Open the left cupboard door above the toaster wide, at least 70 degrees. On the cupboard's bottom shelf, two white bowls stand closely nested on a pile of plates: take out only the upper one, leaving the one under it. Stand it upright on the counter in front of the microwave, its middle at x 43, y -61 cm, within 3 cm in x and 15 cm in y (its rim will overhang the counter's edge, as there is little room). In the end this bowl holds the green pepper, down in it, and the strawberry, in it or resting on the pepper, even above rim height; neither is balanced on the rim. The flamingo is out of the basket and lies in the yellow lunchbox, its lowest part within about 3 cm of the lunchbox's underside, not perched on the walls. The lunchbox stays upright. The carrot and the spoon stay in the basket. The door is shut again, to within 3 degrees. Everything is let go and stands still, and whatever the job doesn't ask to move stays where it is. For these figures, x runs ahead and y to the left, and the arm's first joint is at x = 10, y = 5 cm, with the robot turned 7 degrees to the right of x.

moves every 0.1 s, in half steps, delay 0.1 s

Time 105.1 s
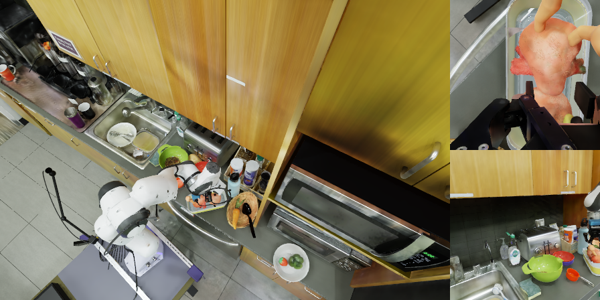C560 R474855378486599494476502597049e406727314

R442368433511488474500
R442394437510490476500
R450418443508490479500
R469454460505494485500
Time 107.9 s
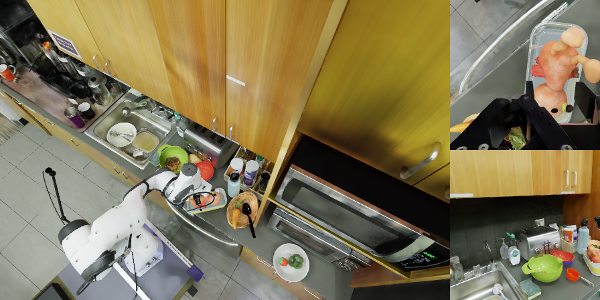C560 R465834368500600499470501595049e385731286

hold
hold
hold
hold
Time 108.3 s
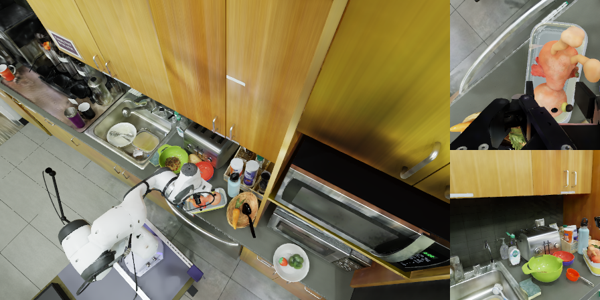C560 R465834368500600499470501595049e385731286

done
